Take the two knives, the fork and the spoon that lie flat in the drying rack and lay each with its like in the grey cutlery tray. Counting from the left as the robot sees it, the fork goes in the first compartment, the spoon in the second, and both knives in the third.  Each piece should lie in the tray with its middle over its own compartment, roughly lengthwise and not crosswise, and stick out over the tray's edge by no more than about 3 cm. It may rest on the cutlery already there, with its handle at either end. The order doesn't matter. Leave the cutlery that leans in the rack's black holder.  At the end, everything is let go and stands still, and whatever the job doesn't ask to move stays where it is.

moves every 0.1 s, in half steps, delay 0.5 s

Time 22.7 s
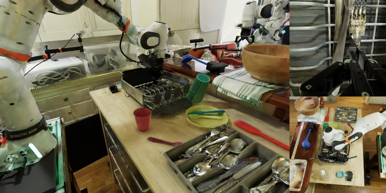C526 R513586476492599511450487586008e429474403

R549436367
R544460358496498494493
R537480352495496496493
R534490348493496495493
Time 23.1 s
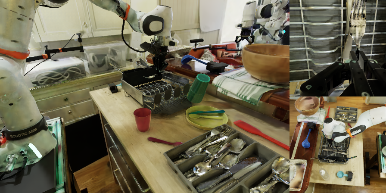C526 R518568467492599511451487586008e426469397

R533496346493496495493
R533498346494496493493
R533504346494496493493
R535508346492496493493
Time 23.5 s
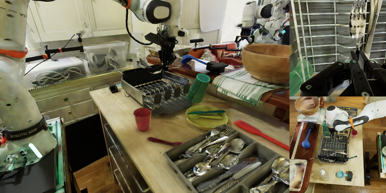C526 R525558447493599511452487587008e424464390

R539516348493496491493
R540524350493496491493
R544532352492496488493
R546538353492496488493
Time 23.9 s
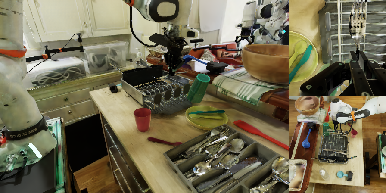C526 R530558424493599509453489588008e423462384

R549542354492496488493
R553548355491496490493
R557556357489496489493
R560564360489496489493
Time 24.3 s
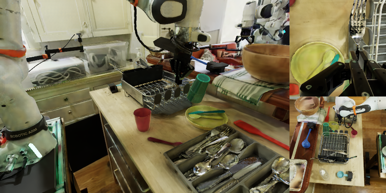C526 R534561398494600506454492588008e424461378

R559572375491496490493
R556578387490494492493
R554580409492494493493
R554582426494494493493
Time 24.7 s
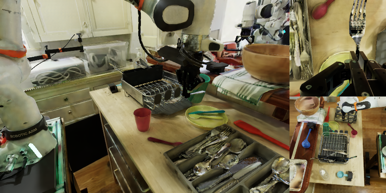C526 R537566378496600505455494589008e426462374

R552570449497494492493
R550558465498494493493
R546536481498494493493
R544518491501494492493
